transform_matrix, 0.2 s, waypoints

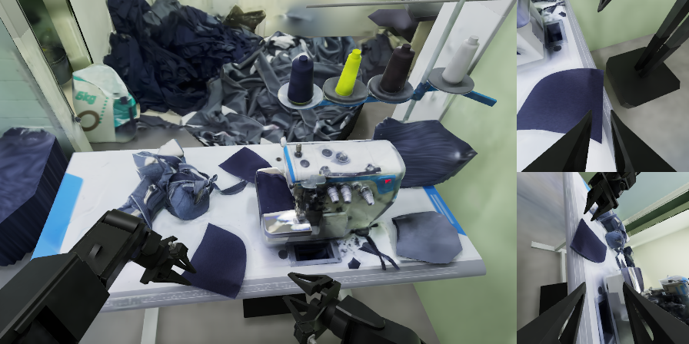R 351 50 105, 69 66 -30, 55 -20 81, 54. L 417 273 61, -24 -69 -68, -94 34 -2, 26. Camera 121 178 739, 66 -11 -74, -12 -99 5
right matrix: -0.478 0.546 0.688 0.351 0.726 -0.196 0.659 0.050 0.495 0.815 -0.303 0.105; gripper: 0.054
left matrix: -0.248 -0.939 -0.239 0.417 -0.632 0.344 -0.695 0.273 0.735 -0.021 -0.678 0.061; gripper: 0.026

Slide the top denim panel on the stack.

right matrix: -0.597 0.529 0.603 0.343 0.702 -0.019 0.712 0.092 0.388 0.849 -0.359 0.093; gripper: 0.046
left matrix: -0.258 -0.925 -0.278 0.417 -0.637 0.379 -0.672 0.272 0.727 0.004 -0.687 0.049; gripper: 0.025
